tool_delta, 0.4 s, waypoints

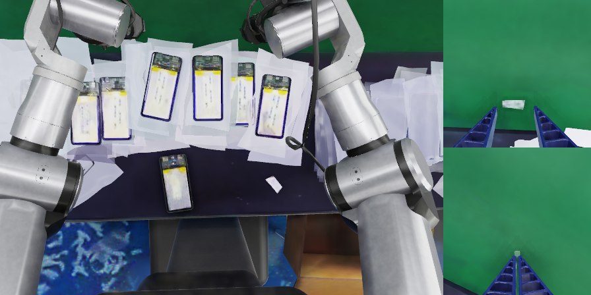R 126 818 226, -17 93 32, 88 0 47, 5. L -185 815 201, -1 98 19, 100 -1 9, 44. Camera 839, 5 100 -8, 100 -5 0

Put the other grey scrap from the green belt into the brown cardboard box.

R500500500500500500495 L495497509500500503499
